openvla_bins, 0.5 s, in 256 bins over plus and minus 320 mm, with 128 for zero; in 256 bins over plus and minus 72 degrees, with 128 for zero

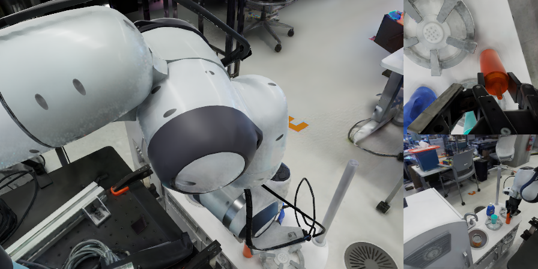R 147 304 900, -3 68 74, -97 17 -19, 33. Camera 913, 0 -75 -66

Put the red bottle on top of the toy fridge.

128 128 128 128 128 128 1
